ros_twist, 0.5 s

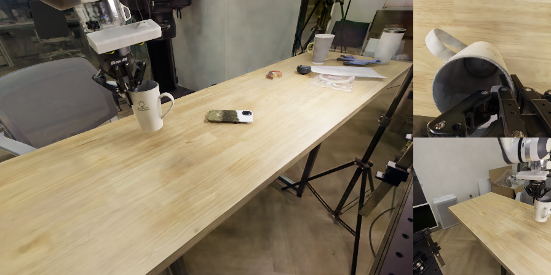R 716 21 131, 1 -7 -100, 1 100 -7, 6. Camera 214 208 351, 61 -54 -58, -69 -72 -5

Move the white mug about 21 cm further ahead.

twist: {linear: {x: 0.004, y: 0.000, z: -0.033}, angular: {x: 0.00, y: 0.00, z: 0.00}}
gripper: {position: 0.000}
